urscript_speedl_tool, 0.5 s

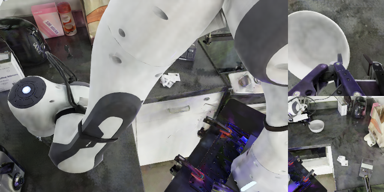R -249 625 335, -10 97 21, 20 22 -95, 40. Camera 715, 0 75 66, 100 0 0

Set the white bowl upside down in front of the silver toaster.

speedl(in_tool([0.000, -0.001, 0.032, -0.01, 0.05, -0.01]), a=5)
rq_move(139)
